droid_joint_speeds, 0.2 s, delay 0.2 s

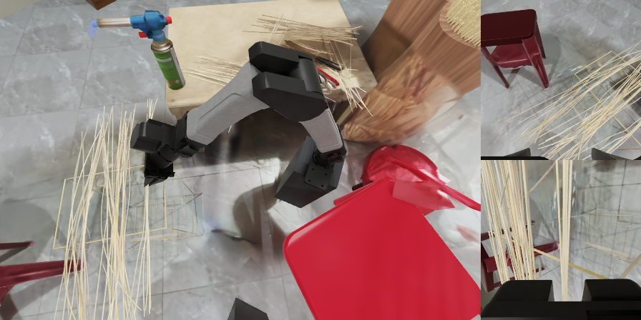R joints 27 123 78 -2 -3 87, 456 -5 34, 58 37 -73, -62 -38 -69, 4. L joints -1 72 72 -41 0 1, 339 299 240, 76 -1 -65, -3 -100 -1, 74. Camera 141 29 608, 15 -35 -93, -91 -41 0

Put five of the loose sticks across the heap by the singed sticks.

[0.09, 0.10, -0.71, 2.14, 0.08, 0.20, 1.00, 0.00, 0.00, 0.00, 0.00, 0.00, 0.00, 0.01]
